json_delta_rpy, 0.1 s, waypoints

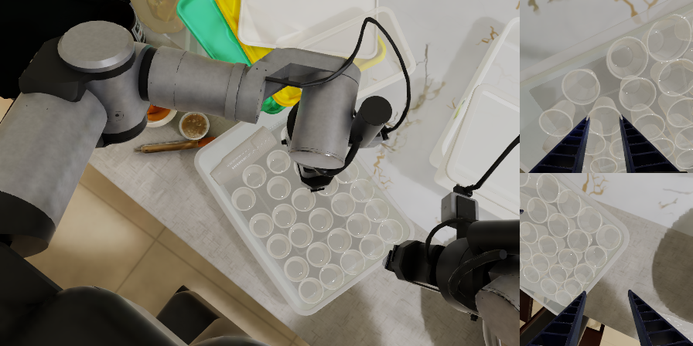R 317 -128 117, 2 23 -97, 34 -92 -21, 55. L 373 92 48, 5 -4 -100, -64 -77 0, 40. Camera 173 41 821, 18 14 -97, 61 -80 0

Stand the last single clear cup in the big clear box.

{"right": {"position": {"x": 0.2, "y": -0.1, "z": -0.5}}, "left": {"position": {"x": -1.3, "y": 0.3, "z": -6.8}, "rotation": {"roll": 0.1, "pitch": 0.1, "yaw": -0.1}, "grip": 0.36}}
